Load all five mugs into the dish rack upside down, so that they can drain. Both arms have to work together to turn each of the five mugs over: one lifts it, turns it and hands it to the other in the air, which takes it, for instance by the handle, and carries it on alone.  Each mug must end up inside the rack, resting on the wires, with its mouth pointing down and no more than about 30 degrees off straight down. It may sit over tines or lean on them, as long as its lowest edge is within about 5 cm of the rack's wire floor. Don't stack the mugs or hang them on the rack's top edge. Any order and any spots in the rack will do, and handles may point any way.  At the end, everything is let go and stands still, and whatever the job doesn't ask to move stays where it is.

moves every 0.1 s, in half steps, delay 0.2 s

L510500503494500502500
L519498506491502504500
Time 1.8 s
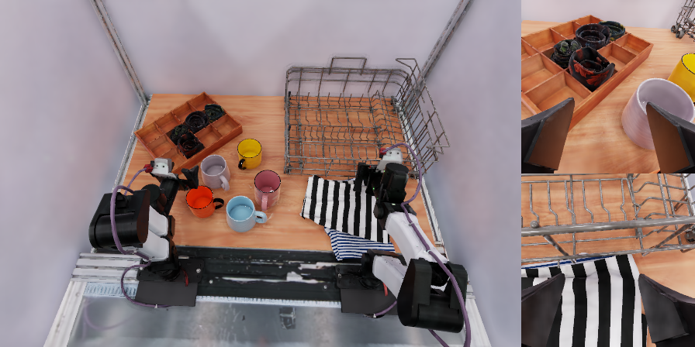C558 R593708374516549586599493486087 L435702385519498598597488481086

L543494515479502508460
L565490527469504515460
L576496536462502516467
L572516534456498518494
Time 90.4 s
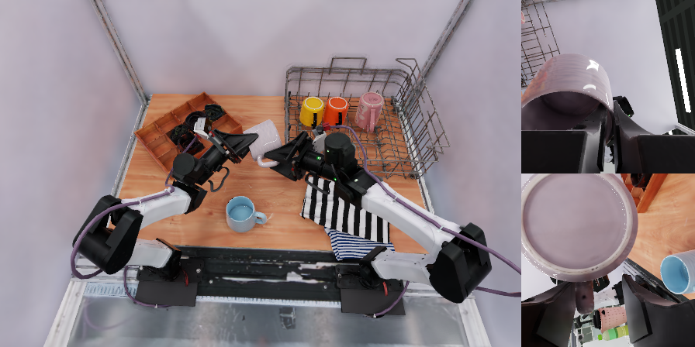C558 R504663363420524554527596497048 L496647373571464561475407473006

R493470515506502505460 L503500498
R496478515505504504465 L500496497
R498492511503502500484 L498490497
R500492513504502499485 L496492498
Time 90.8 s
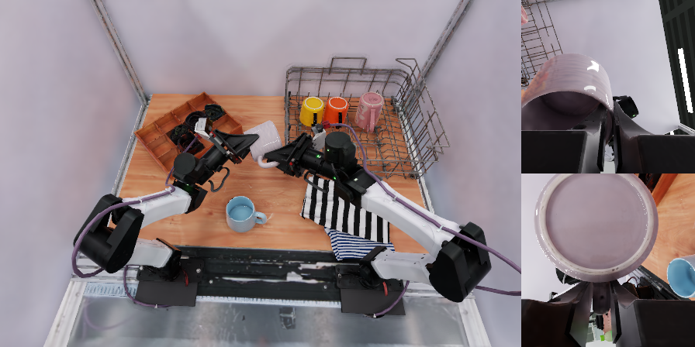C558 R504660363419521555524597498017 L497648373571465560476407473006

R501494512504502499485 L499494498
R499496508 L500494497
R502496506 L502496496
R502496506 L502498496
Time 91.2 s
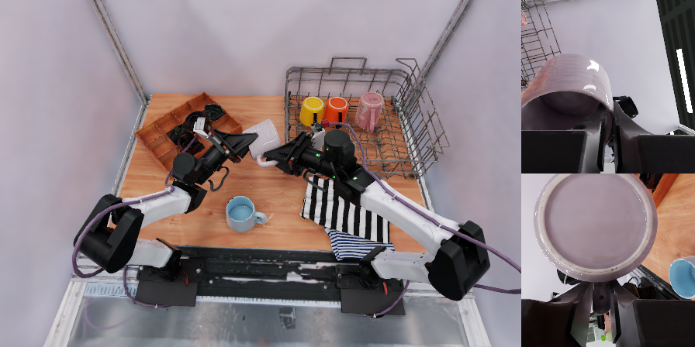C558 R503660364419521554523597498017 L496648374570464561476407472006

R502498506 L502498496
R502498503 L504498495
R502498503 L504498495
R502498503 L504498495
R502498503 L502498496
R502498503 L502498496
R502500503 L502500496
R502500503 L502500496
R502500503 L502500496
R502500503 L502500496
R502500503 L502500496499502498537
R502500503 L503500498499502498537
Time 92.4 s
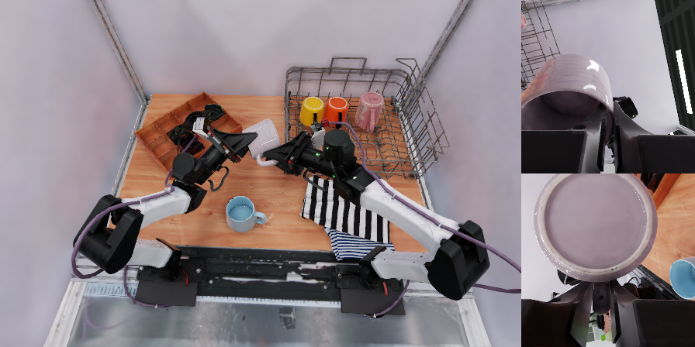C558 R503659364419520554523597499016 L496647374570463561476407472006

L502502499501500502531
R499496498495500504490 L507520502502500509500
R499496498494500505490 L508522504502500509500
R499496498494500505490 L507522502502500509500
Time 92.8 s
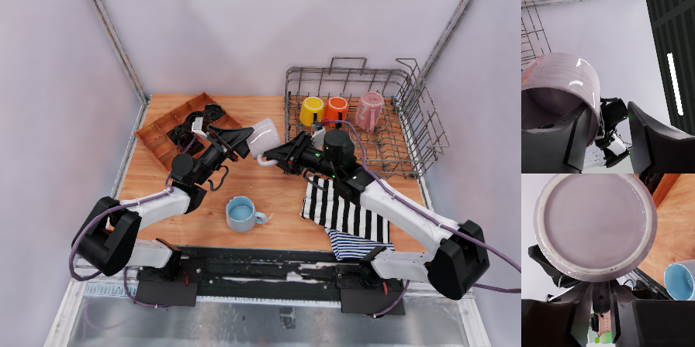C558 R503660364420521556526596502016 L495644373568461562471408474043

R499496498494500505490 L507520502502500509500
R504494499495500504490 L497522500500500510500
R508492501 L488524497497500510500
R525490507 L464528489487498517500
R541488515501498502490 L443534483478496524500
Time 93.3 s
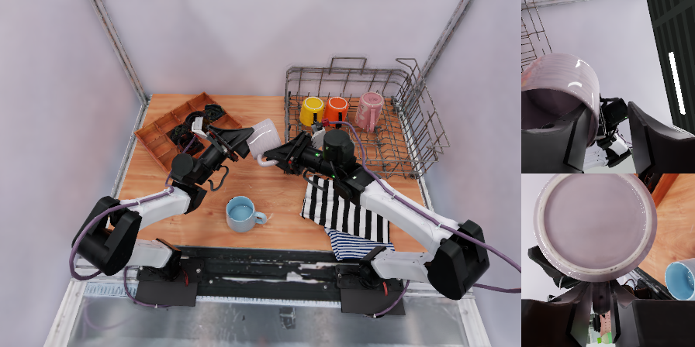C558 R503661364420522555526597500016 L495644373568461561472408472043

R552492524511494494490 L436540480467490532500
R563500531520490487490 L444546484459488535500
R566512538529486479490 L467558489453486537500
R556514528537472475490 L482578506445484543500
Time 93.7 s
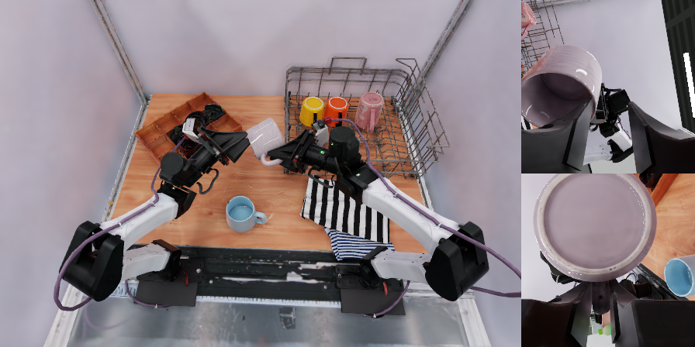C558 R509661367418521554526596502016 L488644368571472564483404477043

R531500505542452476490 L492622523434478552500
R520478493549440479490 L496656528426474557500
R506456481544448490490 L490646527438474548500
R510456483547448490490 L481638521444472549500
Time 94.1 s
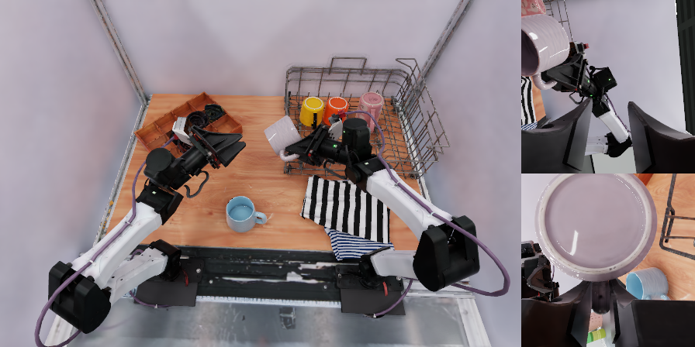C558 R521671377422532554542590509016 L489643363574490567495401490043

R513464483546446488490 L475626516447470549500
R522472496547442483490 L474620509446470552500
R528480504549442482490 L472620503446472555500
R528482501547440480490 L468630504447470559500
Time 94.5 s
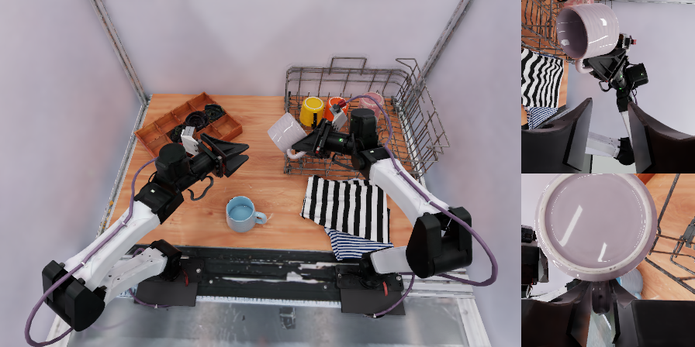C558 R526671382418532547549582529016 L490653362570515569511401510043

R527484493547438480490 L464640502444470562500
R526482491546438481490 L463644497443470564500
R524482489545438484490 L458640494443468564500
R524482489542438486490 L453630490445468563500
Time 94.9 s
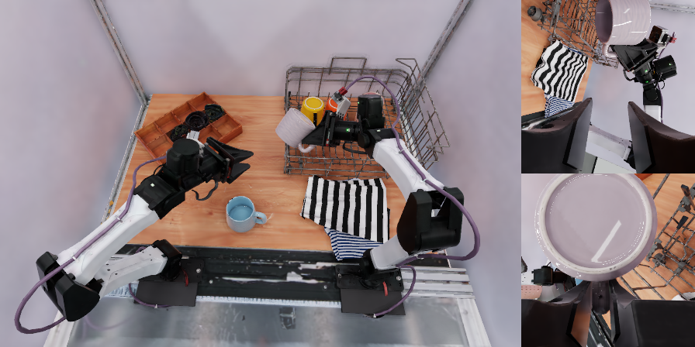C558 R534674389417539540555566551016 L492662360562540567528408529043

R523482491539438486490 L449626488446468562500
R520480490536438488490 L445622486448468564500
R518478487536440491490 L441622481449468565500
R515476484534442492490 L439614478450470564500
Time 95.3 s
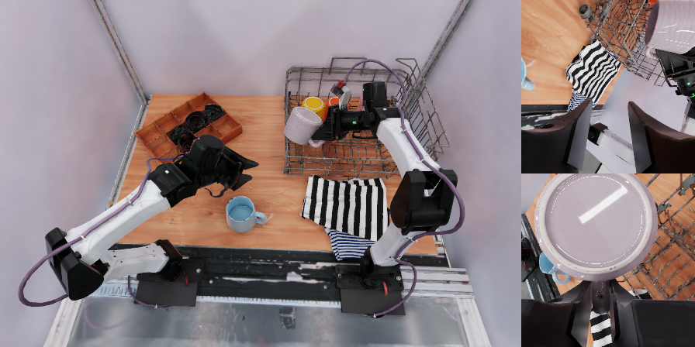C558 R542677397418548531554544572016 L494674359547566559543425550043

R514476485532444493490 L435610476453470564500
R512474489531446495490 L433610473452472566500
R511476492530450493490 L431606471453474564500
R502476479518460501490 L429586475464478556500
